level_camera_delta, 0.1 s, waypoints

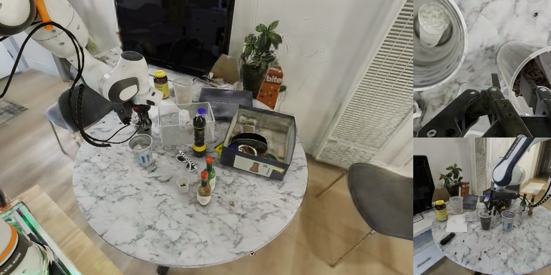R -260 649 733, -8 99 12, -51 -15 85, 31. Camera 762, 1 70 72, 100 -2 0

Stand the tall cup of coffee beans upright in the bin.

R500501498500499500501
